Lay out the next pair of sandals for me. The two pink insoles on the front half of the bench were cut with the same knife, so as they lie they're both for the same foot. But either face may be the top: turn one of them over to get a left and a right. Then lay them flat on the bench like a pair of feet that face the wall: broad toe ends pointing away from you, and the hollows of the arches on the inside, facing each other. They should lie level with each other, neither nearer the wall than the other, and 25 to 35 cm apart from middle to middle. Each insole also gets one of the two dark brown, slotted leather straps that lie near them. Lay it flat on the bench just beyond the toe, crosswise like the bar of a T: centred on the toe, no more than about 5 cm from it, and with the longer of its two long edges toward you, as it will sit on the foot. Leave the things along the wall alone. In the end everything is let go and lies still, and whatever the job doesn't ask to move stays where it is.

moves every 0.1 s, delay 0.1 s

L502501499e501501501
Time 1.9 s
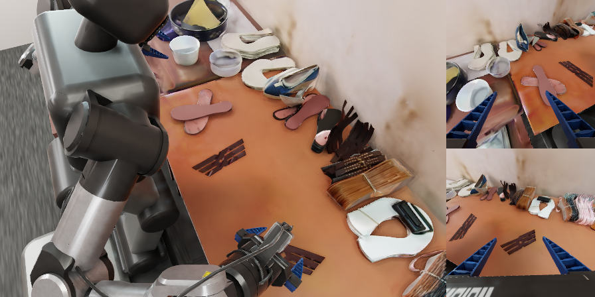C553 R536683317556559558572500430101e433653288 L451684505581559504503503400101e365660449

L508502496499502499500e503503502
L516504491498504498500e507506505
L524506487498507497500e511508507
L532508482498509496500e515510509
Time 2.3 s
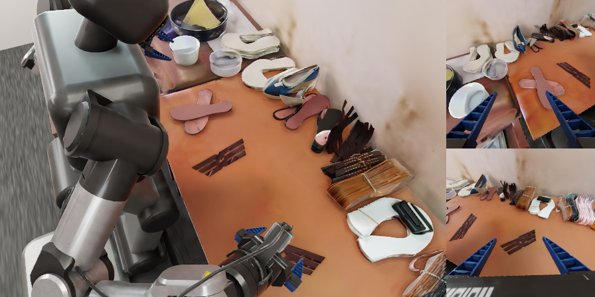C553 R536683317556559558572500430101e433653288 L456686502582557498497501400101e368662450

L539509476497511496500e518512510
L545509470497513495500e522514512
L550507464497515495500e526514513
L553506457497516495500e530514514
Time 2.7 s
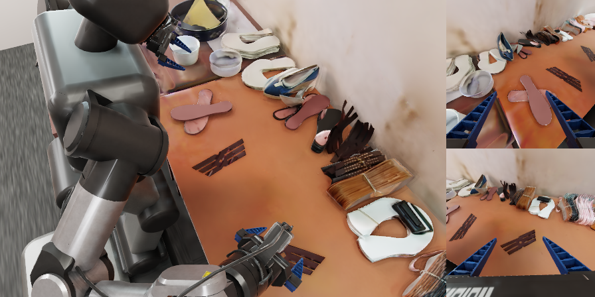C553 R536683317556559558572500430101e433653288 L474689489584551481479497402101e377667455

L555504450498519494500e533514514
L555502443499521494500e536512515
L553500437500522494500e539511515
L549499430502524495500e542509515
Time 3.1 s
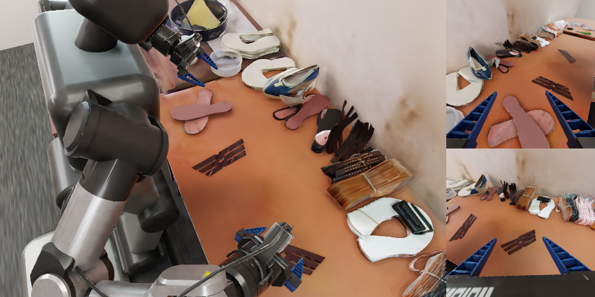C553 R536683317556559558572500430101e433653288 L496691466578544456451499413101e391671461

L543498425503526495500e544506514
L537497422505527495500e546503514
L529500421507527495500e547500512
L519502421509528495500e547497511
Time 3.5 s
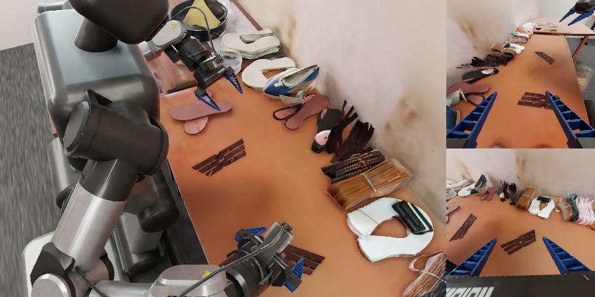C553 R536683317556559558572500430101e433653288 L511691434559543432422509438101e410673466

L510506424511529495500e547494509
L502510429514529495500e547490508
L495515436515528496500e545487507
L489520445517527495500e544485505
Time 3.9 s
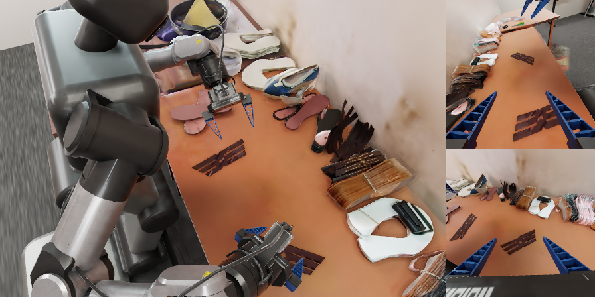C553 R536683317556559558572500430101e433653288 L512695404531554422405522478101e428669469

L484526457519526495500e541483504
L481530467520526495500e539481503
L481533480520525495500e537479502
L482536492521523495500e534478501
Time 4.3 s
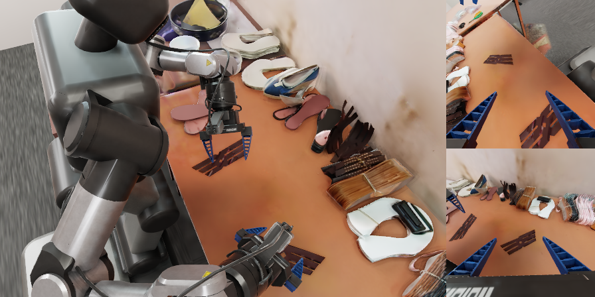C553 R536683317556559558572500430101e433653288 L504707389508573432407529521101e444662470

L485537504522521495500e532477500
L488535514522520495500e529476499
L492532523522519495500e526476499
L495530529521517495500e523477498
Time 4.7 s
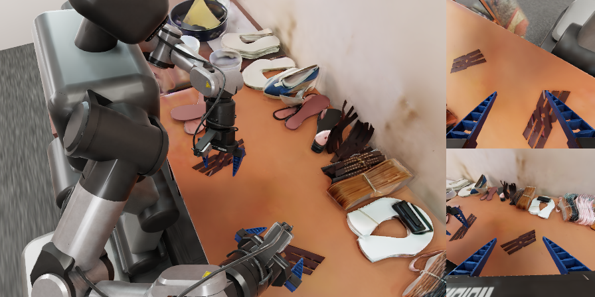C553 R536683317556559558572500430101e433653288 L499722394497591458420523556101e456653470

L499526533520515495500e520478498
L502521536518514496500e517479498
L505516536516512496500e515481498
L507513535515509496500e512483498
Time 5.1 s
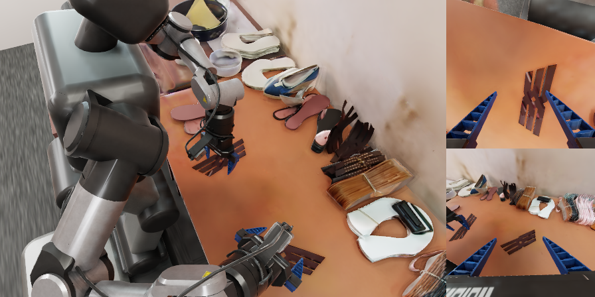C553 R536683317556559558572500430101e433653288 L498731407497599483435511575101e464645469

L507509531513508497500e510486498
L507506525510507498500e508489498
L506504519507505498500e505492499
L504502511504502498500e503495499
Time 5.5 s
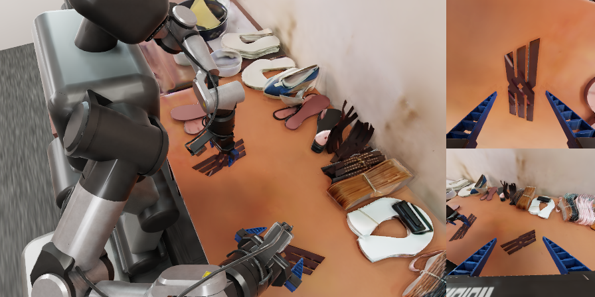C553 R536683317556559558572500430101e433653288 L501734418499600498443501582101e467640468

L502500504e501498500
hold
hold
hold
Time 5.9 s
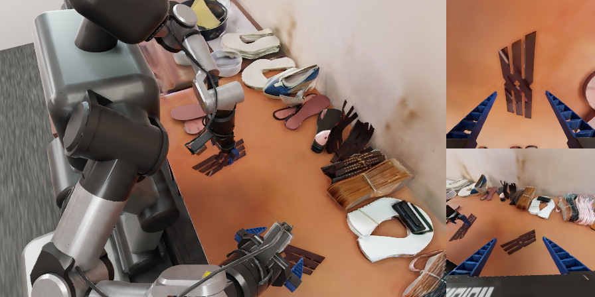C553 R536683317556559558572500430101e433653288 L501734419500600500443500582101e467639468

hold
L502502500500500500479
L504504500500500500479
L504505498500500500489
L503504497e505496495
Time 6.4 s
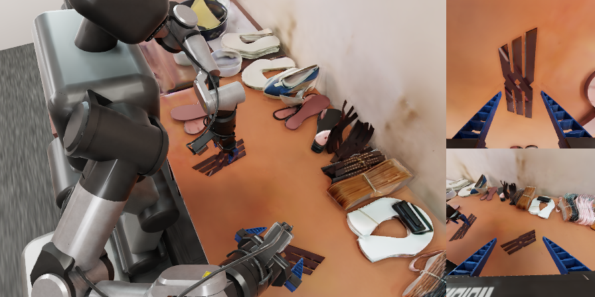C553 R536683317556559558572500430101e433653288 L503735419500600500443500582081e468639467

L501503498e505494496
L501503501500500500493
L500504500500500500493
L500504499
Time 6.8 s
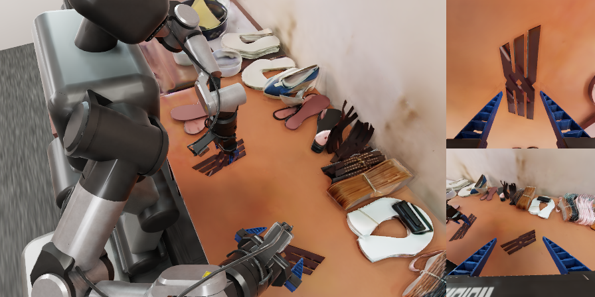C553 R536683317556559558572500430101e433653288 L503736419500600500443500582074e469639466

L500505499
L500505499
L499505499
L500505499
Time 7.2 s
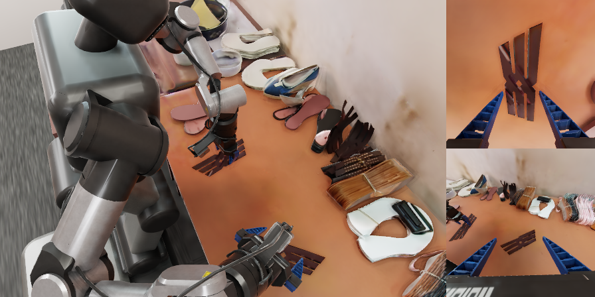C553 R536683317556559558572500430101e433653288 L503738419501600500443500582074e469639466

L500505500e503498497
L500505499e503498497
L500503499
L500503499500500501495
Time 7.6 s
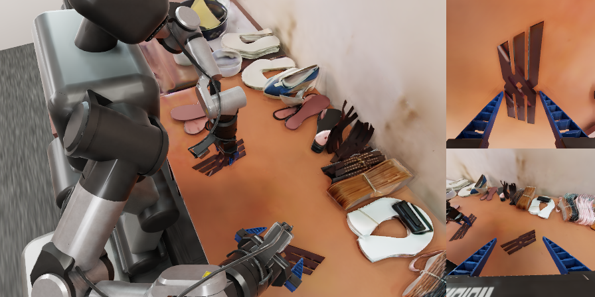C553 R536683317556559558572500430101e433653288 L503739419500600500443500582074e469639465

L500504499500500501495
L499503499500500500495
L498503499
L498503499500501500481
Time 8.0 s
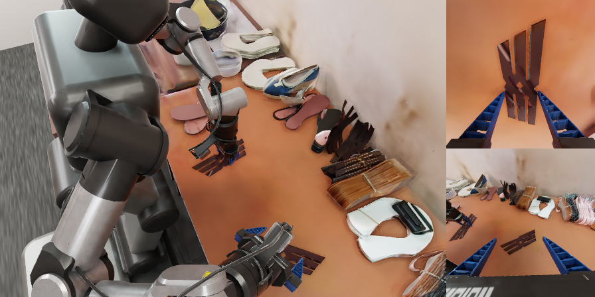C553 R536683317556559558572500430101e433653288 L504740419500600500443500582068e470639464

L498502499500501500481
L498502499500500501484
L498502500500500501484
L498502500499500500484
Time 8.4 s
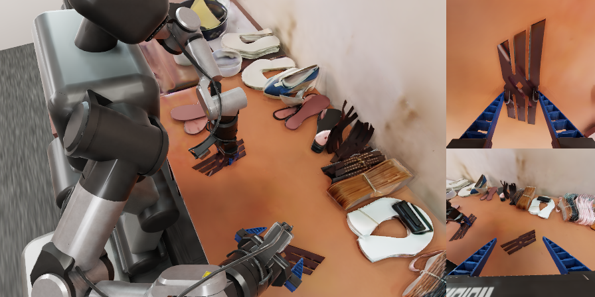C553 R536683317556559558572500430101e433653288 L504740419500600500443500582067e470639465

L498502500
L498502500
L498502500
L498502500
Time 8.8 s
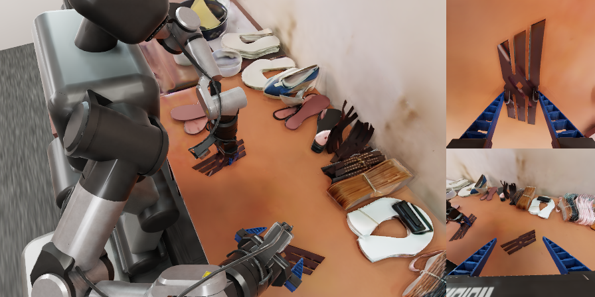C553 R536683317556559558572500430101e433653288 L504740419501600500443500582066e470638465

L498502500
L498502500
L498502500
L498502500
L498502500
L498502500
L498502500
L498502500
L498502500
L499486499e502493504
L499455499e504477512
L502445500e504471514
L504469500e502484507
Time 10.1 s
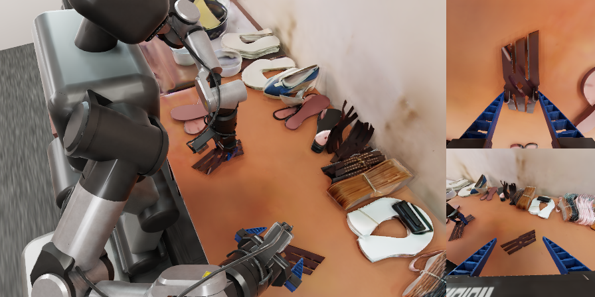C553 R536683317556559558572500430101e433653288 L503726419500600500443500582066e470634468

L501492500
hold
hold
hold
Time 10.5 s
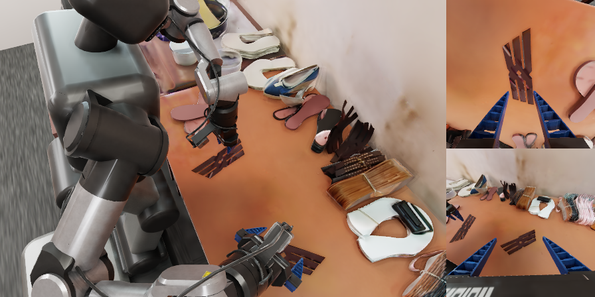C553 R536683317556559558572500430101e433653288 L503725419500600500443500582050e470631469

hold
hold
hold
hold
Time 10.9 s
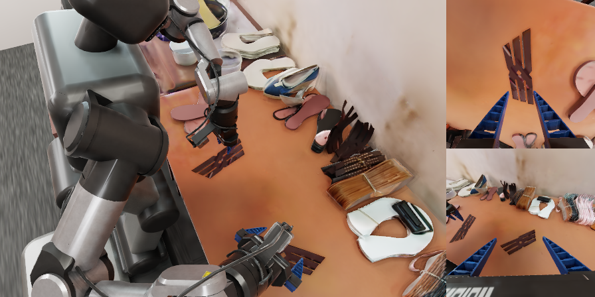C553 R536683317556559558572500430101e433653288 L503724419500600500443501582050e470632469

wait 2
L500510499500498500500e500506495
L498529497500493500500e499518490
L495535496501493501500e498522489
L495520498501497501500e499513493
L499505499
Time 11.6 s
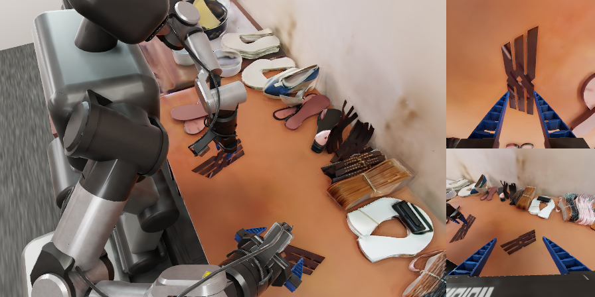C553 R536683317556559558572500430101e433653288 L502734418500600500437500578050e470637466

hold
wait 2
L500503499500500500509
L500504499500500500509
L499506500500500500523
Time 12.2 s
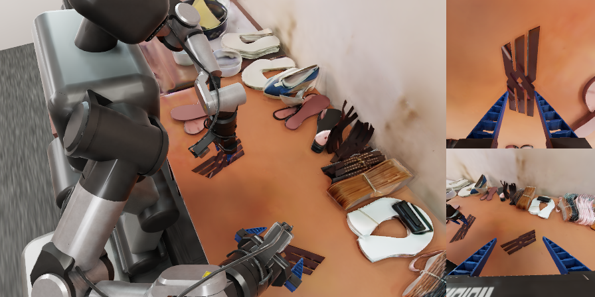C553 R536683317556559558572500430101e433653288 L502734418500600500437500577058e470637466

L500506500500500500518
L500506500500500500509
L500504499
L499504500e503497498
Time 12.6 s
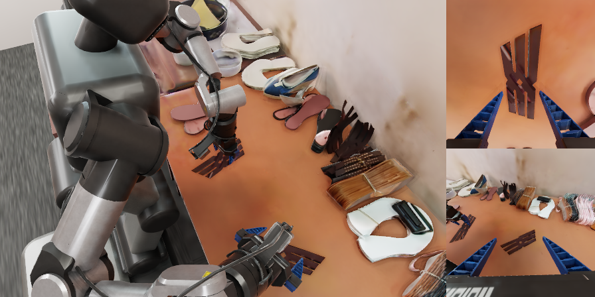C553 R536683317556559558572500430101e433653288 L502736418500600500436500577076e470638465

L500504500e503496498
L501504501
L500504499
L500504499
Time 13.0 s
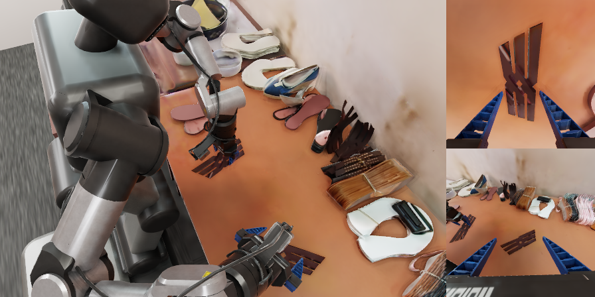C553 R536683317556559558572500430101e433653288 L502738418500600500436500577076e470638465

L500504500
L500504500
L500504499
L500504499500501500493
